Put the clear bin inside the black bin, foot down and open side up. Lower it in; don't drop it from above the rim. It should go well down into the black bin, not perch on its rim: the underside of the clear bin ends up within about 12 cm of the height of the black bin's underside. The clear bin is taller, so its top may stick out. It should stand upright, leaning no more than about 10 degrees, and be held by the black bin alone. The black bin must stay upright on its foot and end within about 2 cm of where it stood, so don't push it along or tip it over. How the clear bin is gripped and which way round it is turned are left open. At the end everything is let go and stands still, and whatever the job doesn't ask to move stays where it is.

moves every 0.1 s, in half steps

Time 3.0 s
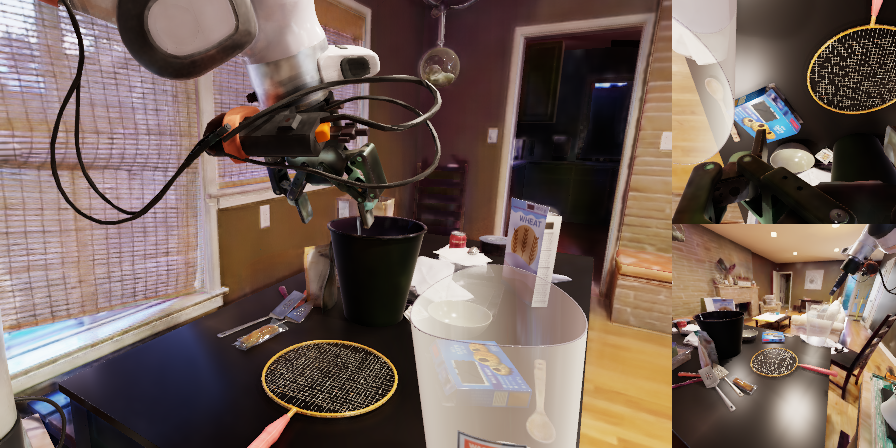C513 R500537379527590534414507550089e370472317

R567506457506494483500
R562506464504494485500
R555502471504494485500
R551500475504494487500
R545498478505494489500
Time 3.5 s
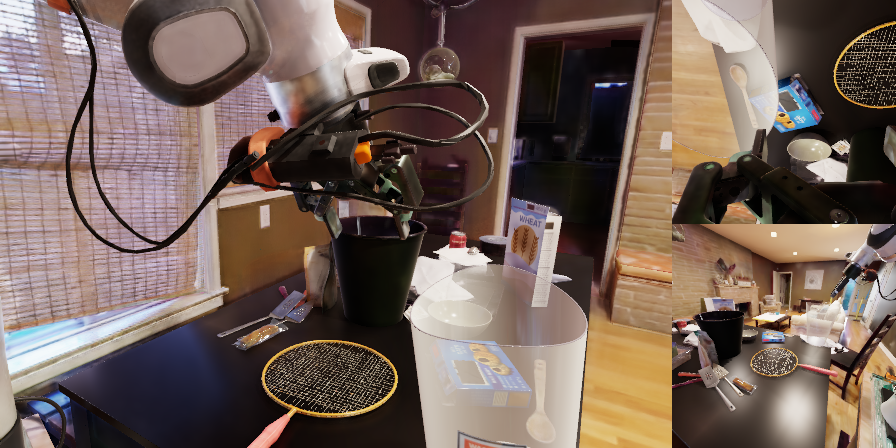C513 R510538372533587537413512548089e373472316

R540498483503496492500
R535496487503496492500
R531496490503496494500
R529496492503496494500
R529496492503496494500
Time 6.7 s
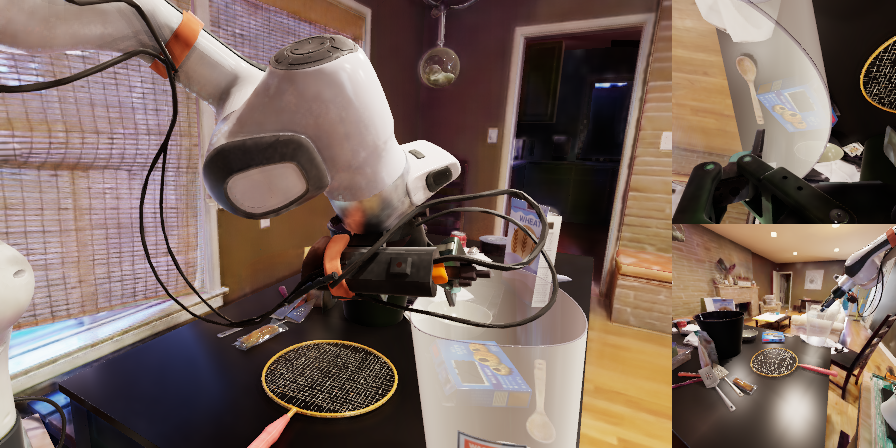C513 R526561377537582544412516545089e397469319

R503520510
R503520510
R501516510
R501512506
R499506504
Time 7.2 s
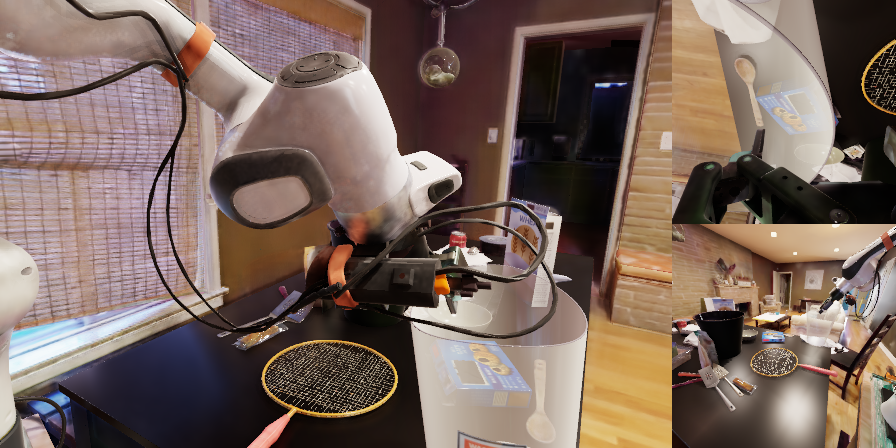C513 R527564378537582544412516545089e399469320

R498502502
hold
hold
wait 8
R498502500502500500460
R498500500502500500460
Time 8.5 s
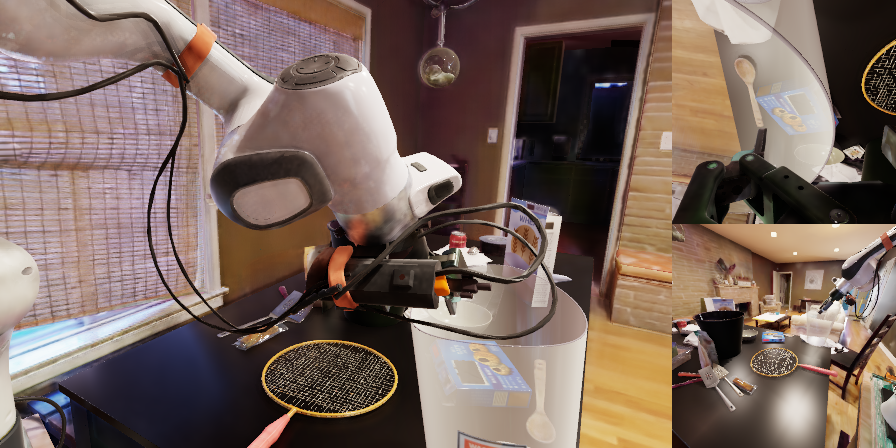C513 R527564378537582544412516545081e400469320

R498500502502500500460
R498498502502500500460
R498498502502500498460
R498500500500500500460
R500500500500500500460
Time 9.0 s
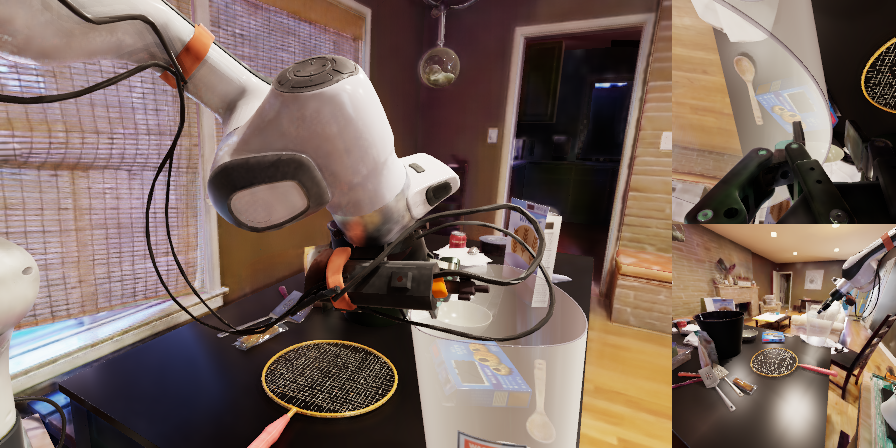C513 R526564379538581545412516545032e399469319

R500500500500500500463
R500500498500500500473
R500500498500500500482
R500500498500500500492
hold
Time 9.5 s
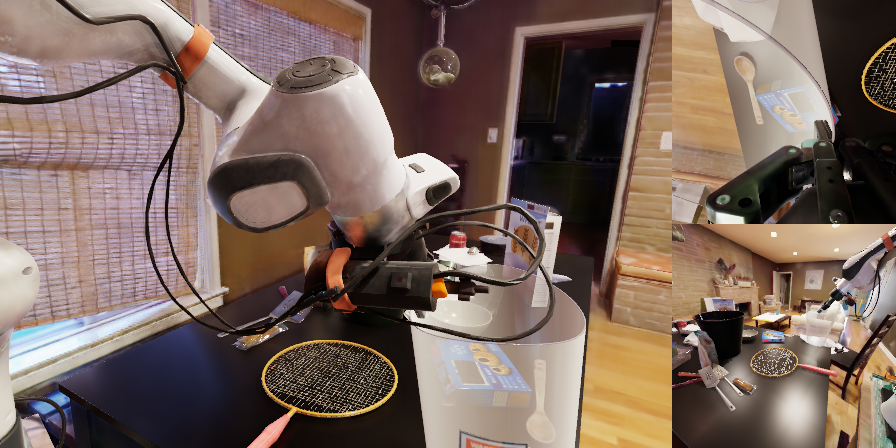C513 R527564379538581545412516545004e399469319

hold
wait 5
R500466500
R500432500
R499386508502494500496
R500348514502492498496
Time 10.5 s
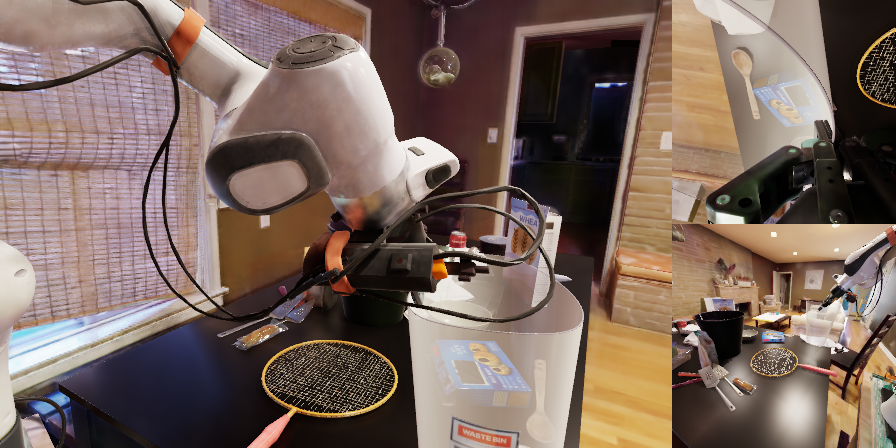C513 R526557380536581546411515543004e396469319

R495334539505486495496
R486336562507480495496
R474360592506480497496
R469382613504482497496
R469410615502486498496
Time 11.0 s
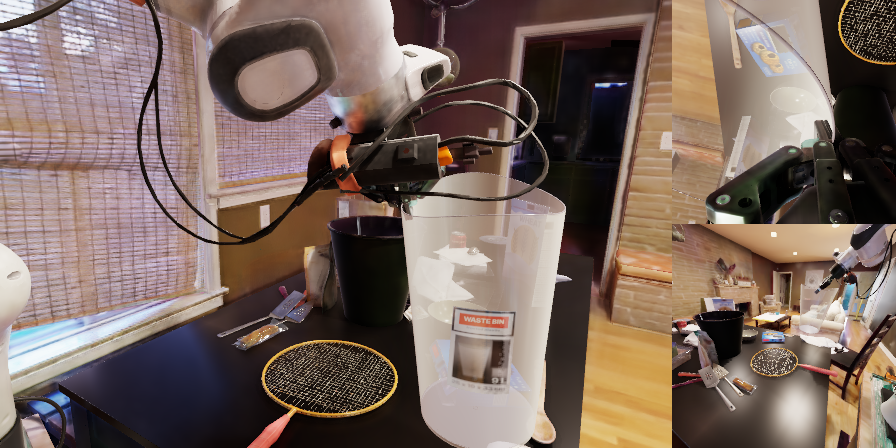C513 R522532393533577555407517532004e391471315

R474430608500488500496
R479442598500492500496
R485454573
R487454570500496502496
R488452576500496502496
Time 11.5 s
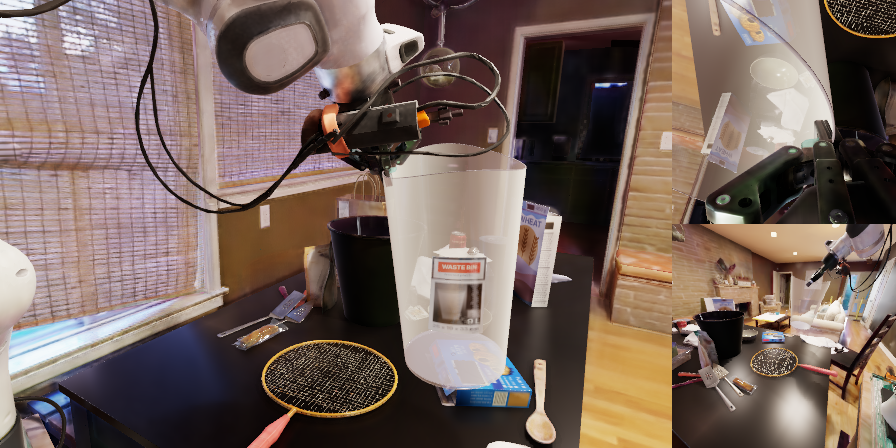C513 R517523409530575559405518526004e392470316

R487448586500494502496
R490456576
R490454580498496502496
R489454582498496502496
R488448590500494500496
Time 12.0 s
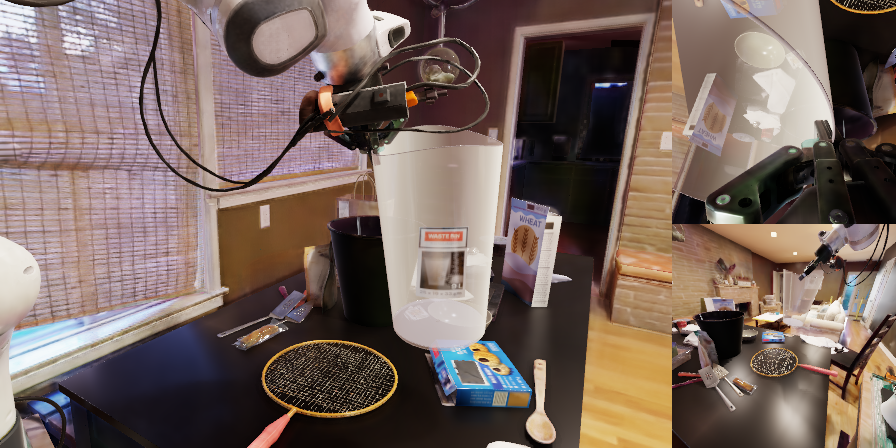C513 R513516422527574562404518521004e395469319

R490456578
R490454580500496500496
R489452582500496502496
R486446591500494502496
R488454578
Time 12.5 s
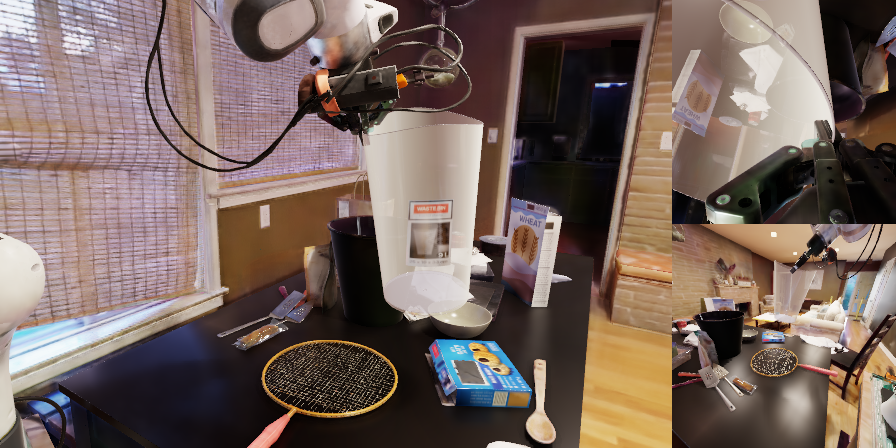C513 R510509435525572565403518517004e398467323

R485442597498494500496
R479430616500490500496
R474414637502486500496
R471406649502484498496
R474402653502484498496
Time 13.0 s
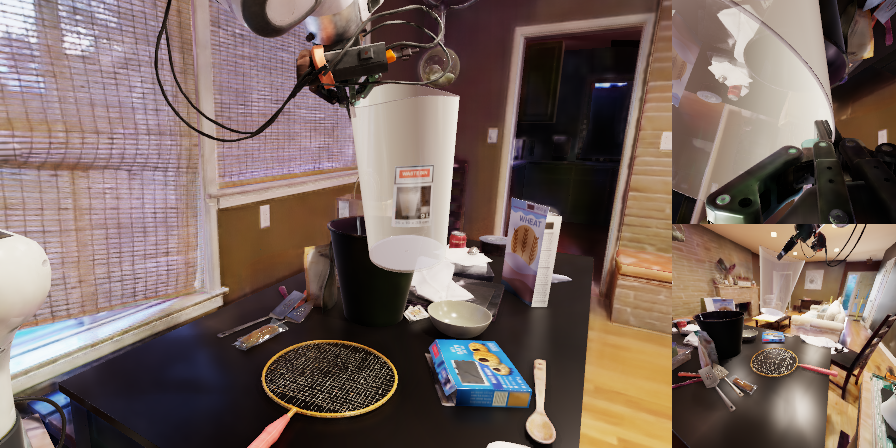C513 R504496454519569570402518509004e402465331

R476400651501482496496
R488428610497488496496
R501456570496494497496
R509482537494498497496
R509492519
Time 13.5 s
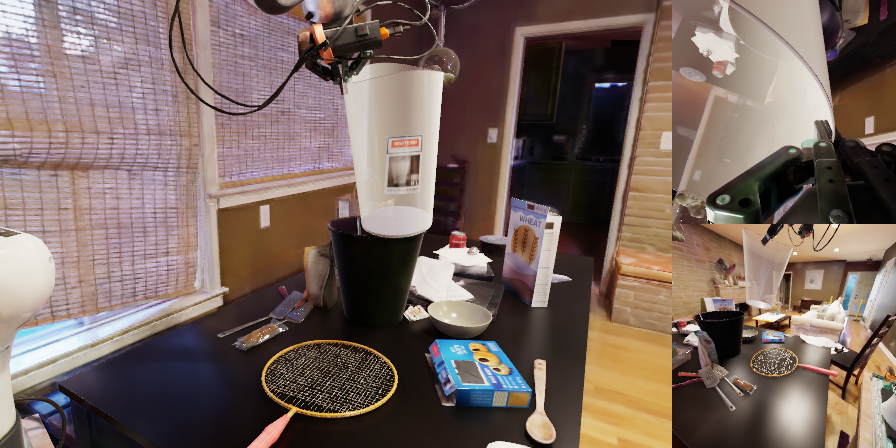C513 R501486469516568571402520503004e404464343

R504494516
R502494516
R500496516
R500498514
R501500510
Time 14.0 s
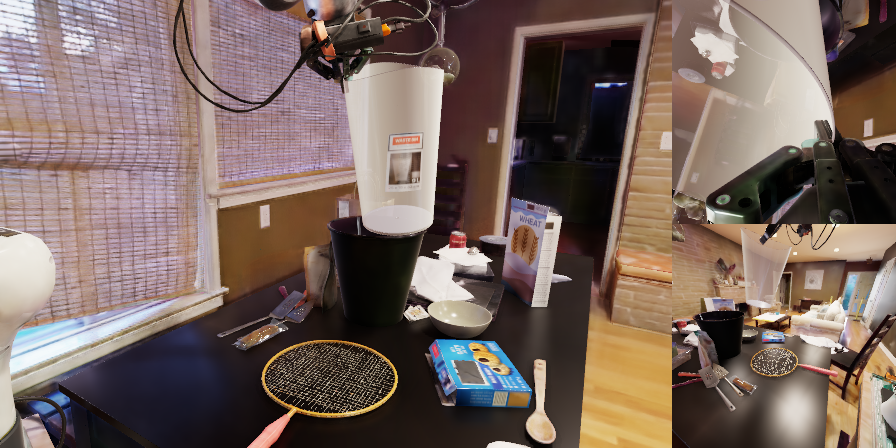C513 R501485471516569571402520502004e405463345

hold
hold
R499500496
R499500496
R497500496
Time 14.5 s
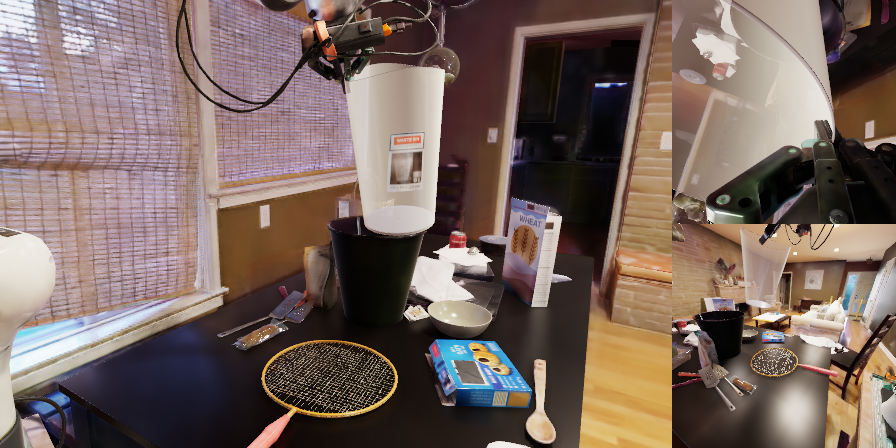C513 R502485471516569570402520502004e405463346

R496500497
R496500499
R496500499
R496500499
R496500499
R492498527
R488498558
R487496584
R496498579
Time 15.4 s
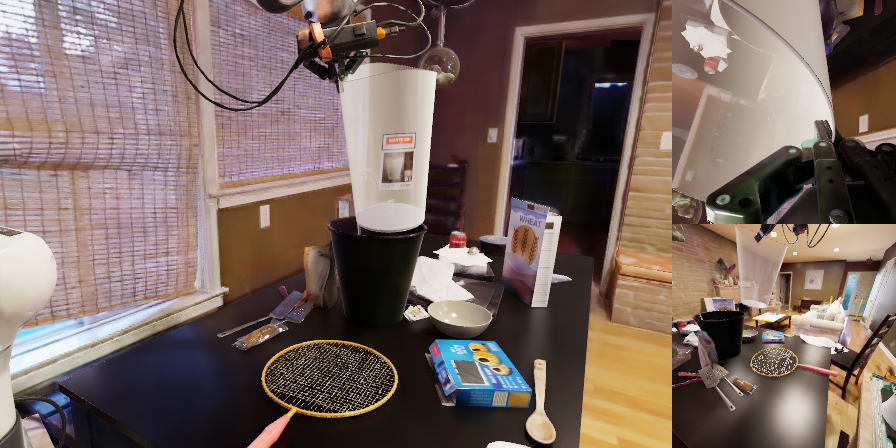C513 R498484477513569572402519500004e405463349

R503500586497504496496
R508502592495504495496
R507500600495506495496
R511500583495506495496
R510504587495506495496
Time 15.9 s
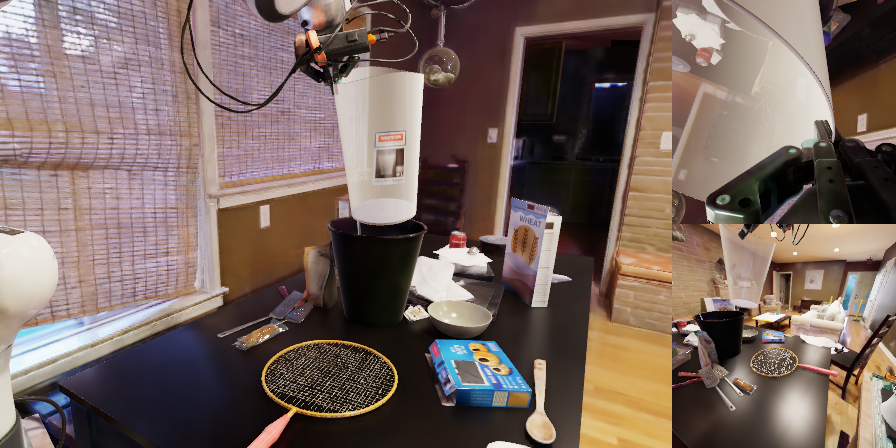C513 R496484492514569571402521499004e405464362

R508506592496506497496
R505508598496506497496
R507508582494506499496
R507516586494506499496
R510524589496506499496
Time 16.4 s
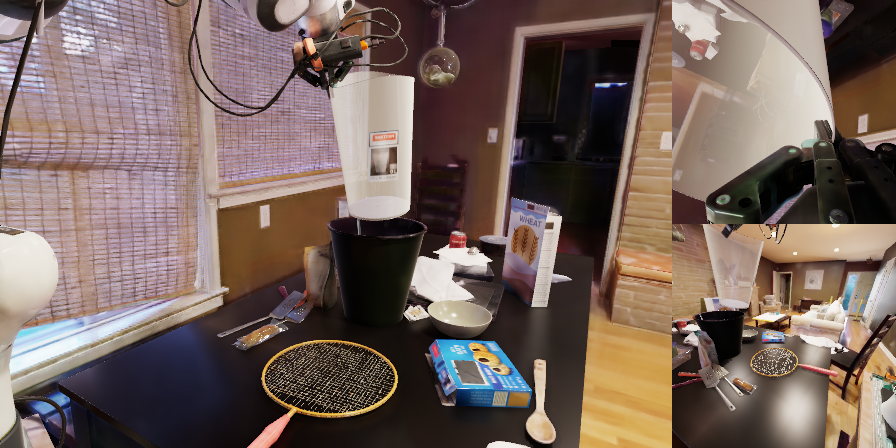C513 R493485506514570570402522498004e405467375

R511528595496506499496
R516528577496508499496
R520542574496508501496
R524552572496508501496
R524560574496508503496
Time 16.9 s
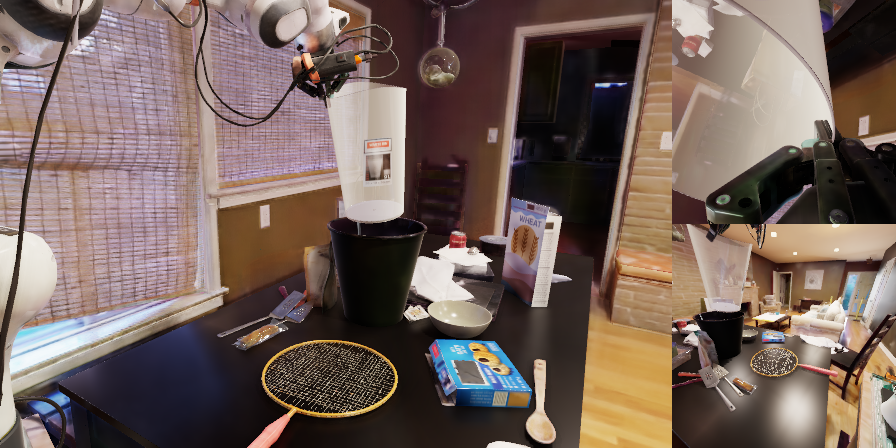C513 R491491520514571569402522498004e405472387

R528574573496508503496
R532582570495508505496
R535582564495508505496
R540588557495508505496
R541592549495506505496
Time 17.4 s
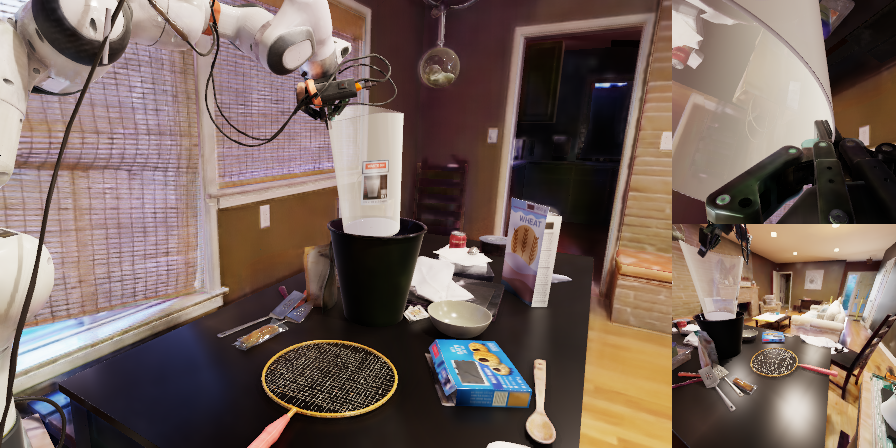C513 R492505530513573567402519497004e408478397

R542596545495506505496
R541600537495506505496
R541602533492506503496
R540602529494504503496
R537576523496504503496
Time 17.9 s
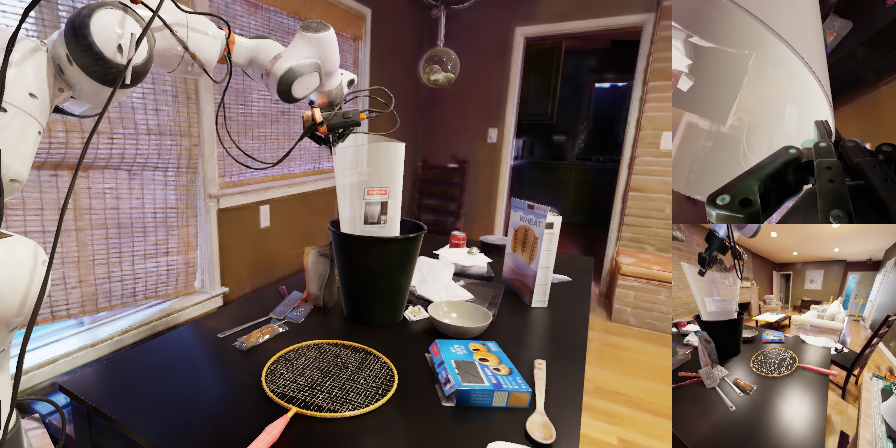C513 R495522536510577563401516497004e411485405

R537576521496504503496
R537580521
R537594521496504503496
R535578518
R537582517496504503496
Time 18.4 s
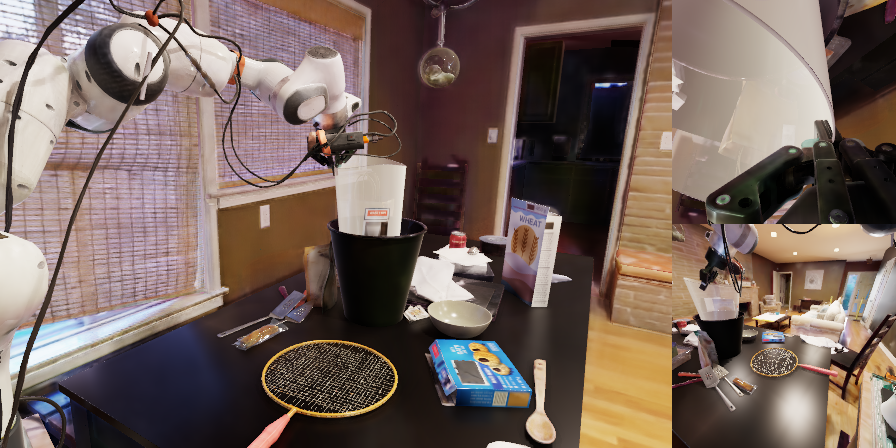C513 R497535539508580560401513497004e414491409

R539586519
R539596519496504503496
R536580515
R536580513498504500496
R534574510498504500496
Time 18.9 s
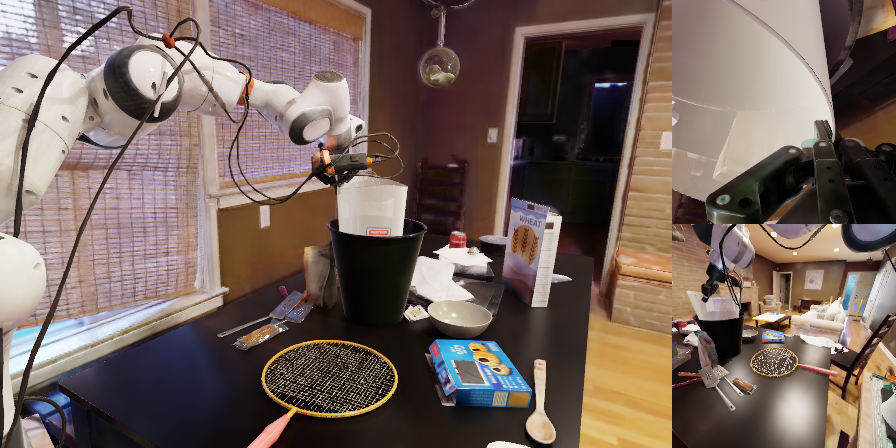C513 R498549541506582557401511496004e417496413

R531572508
R531566506498504502496
R529550504
R529544502
R524540501
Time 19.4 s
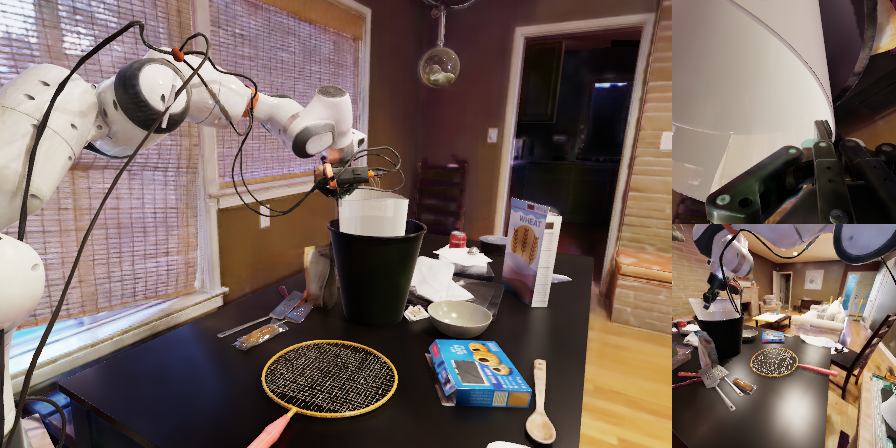C513 R500557541506583555401510496004e418500415

R524540501
R522540501
R522540499
R522540497
R520540497
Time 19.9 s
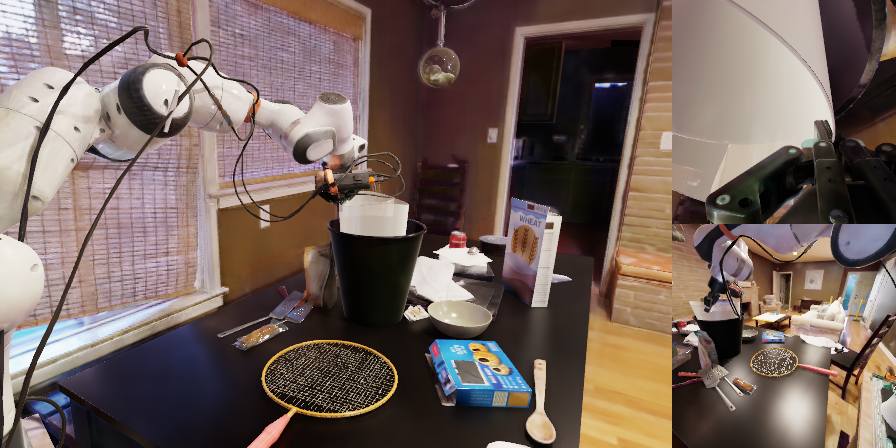C513 R500560542506583555401510496004e419501415

R520536495
R520530495
R517526494502506502496
R517522494502506502496
R517522494
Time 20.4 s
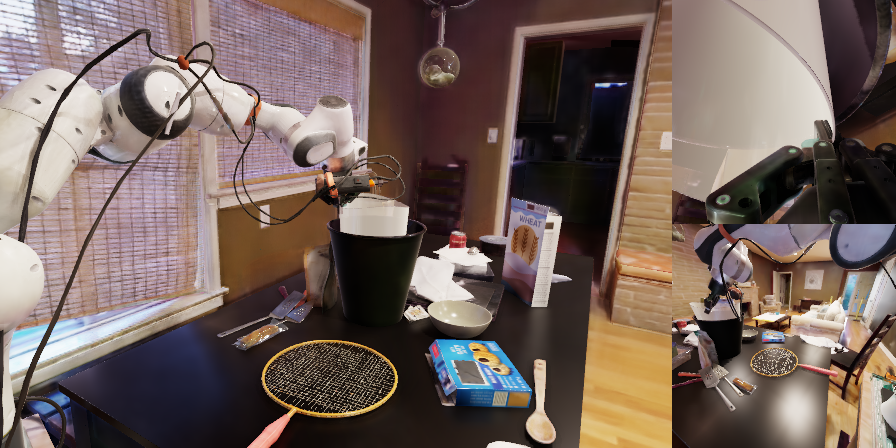C513 R500562542506583555401510496004e419502416

R517522494
R515520494
R511514494
R507506495
R501508496
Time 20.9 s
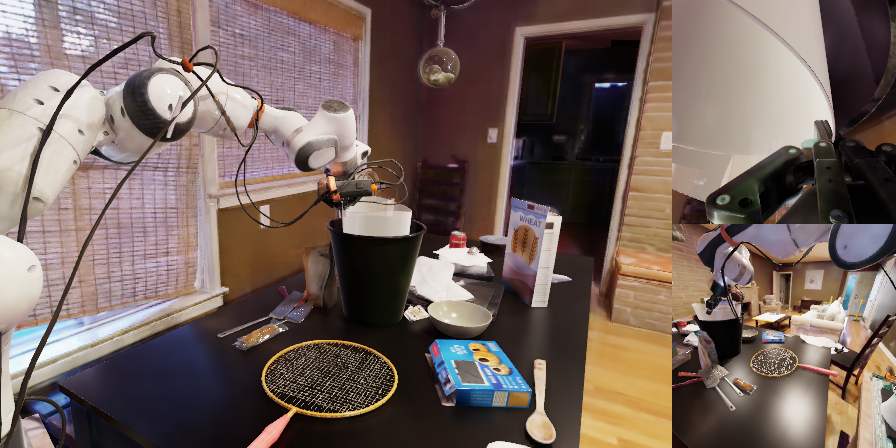C513 R502564542507582556400509498004e420503416

R501508496
R501508496
R501508496
R501508496
R501508496
R501506496
R501506496
R501506496
R501506496
R501506496498500500540
R501506496498500500540
R501504496498500500540
R498492502500498498540
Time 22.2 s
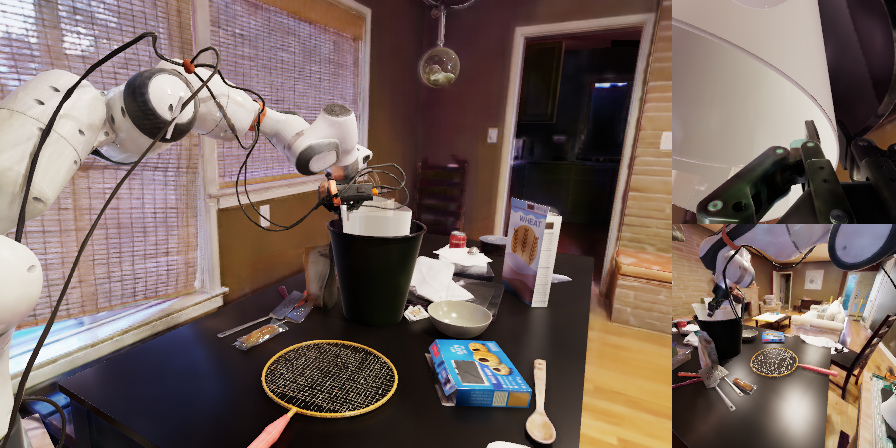C513 R503567540506583555400508499023e420502415

R493442491502498498540
R489400475502498498540
R484366456502498500540
R480348438500498502540
R474348423497500506534
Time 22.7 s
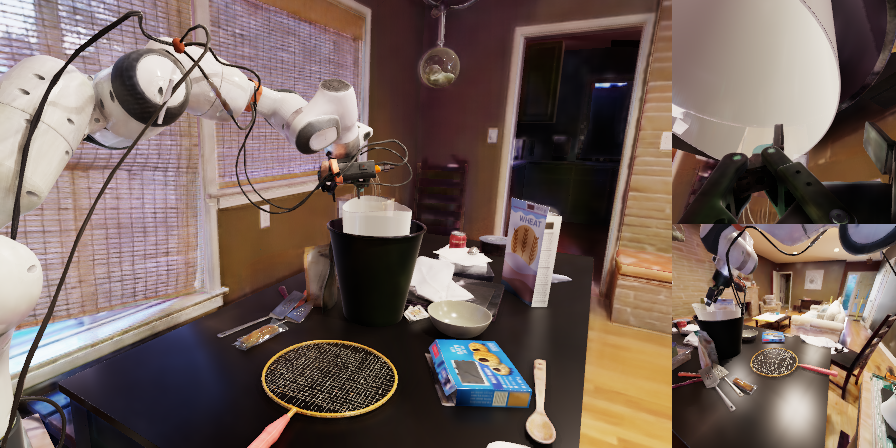C513 R505549537509582557401513498069e419496411

R469354415497500508525
R469402433495502509516
R472448455495502509507
R476486473495502507500
R482506486495502507500
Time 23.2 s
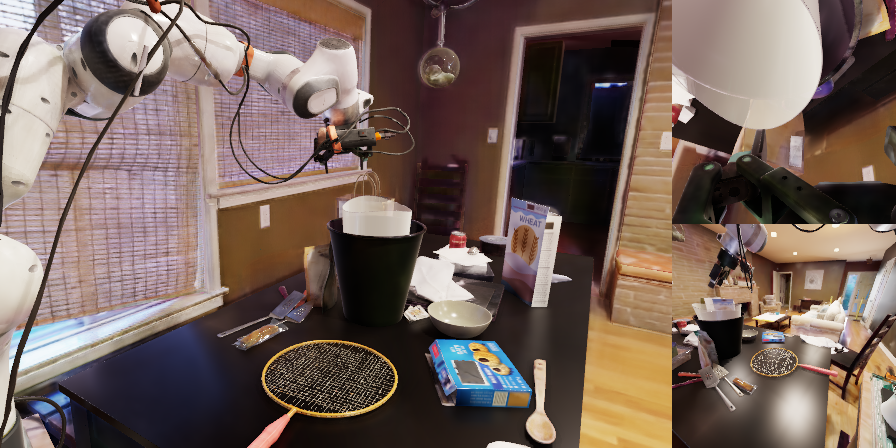C513 R503534528508582557401511497089e416486403

R485506490497502504500
R487500492
R489494493
R491490493
R495492493
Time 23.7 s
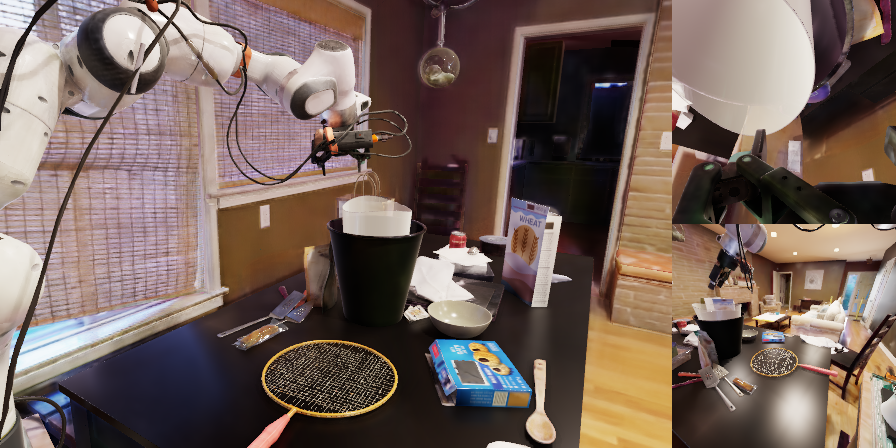C513 R501534528507583556401510498089e415486403

R497494494
hold
hold
hold
hold
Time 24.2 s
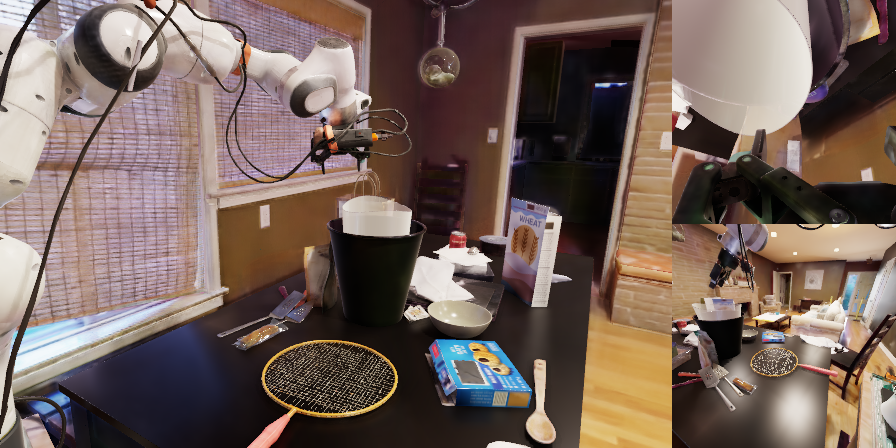C513 R501534527507583556400509498089e415485403

hold
hold
hold
hold
hold
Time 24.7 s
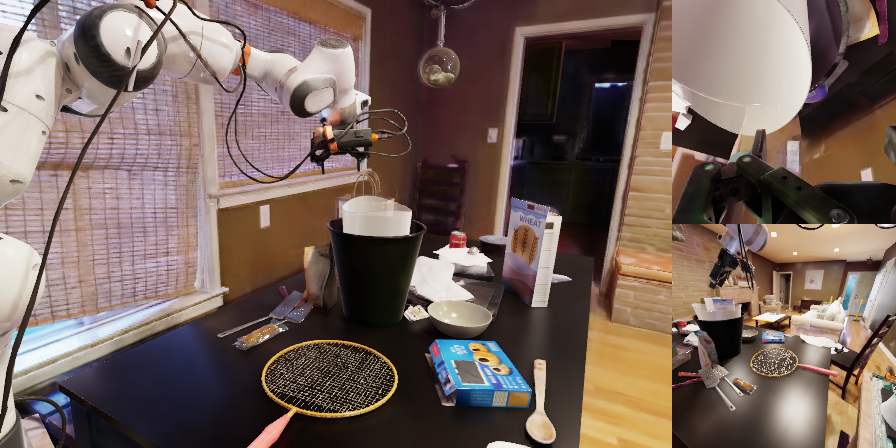C513 R501534527506583556400509498089e415485403

hold
hold
hold
hold
hold
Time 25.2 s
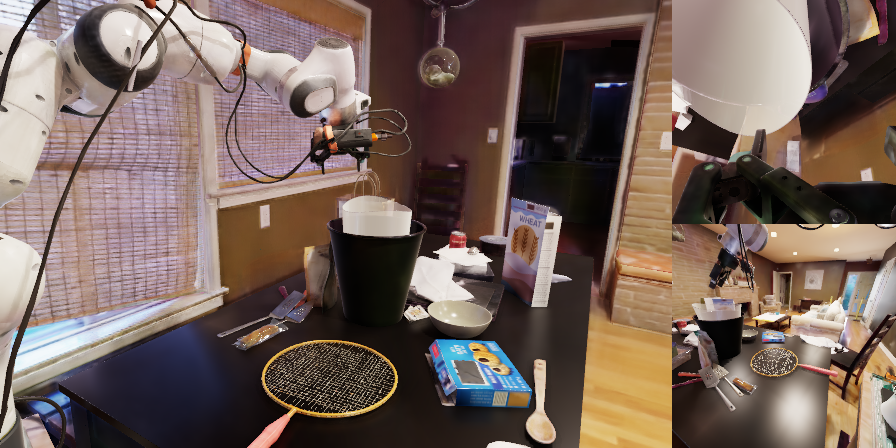C513 R501534527507583556400509498089e415485403

done
